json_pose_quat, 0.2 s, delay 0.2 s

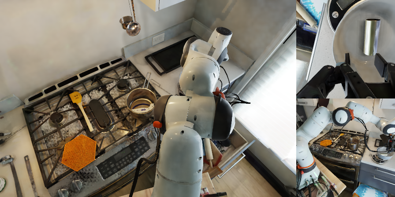R 655 -427 143, 8 -2 -100, 77 63 5, 46. Camera 99 36 903, 53 -12 -84, -22 -97 0
{"arm": {"position": [0.655, -0.427, 0.143], "rotation": [0.040, 0.430, 0.902, 0.010], "gripper": 0.046}}

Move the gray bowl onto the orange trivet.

{"arm": {"position": [0.625, -0.441, 0.143], "rotation": [0.040, 0.430, 0.900, 0.064]}}
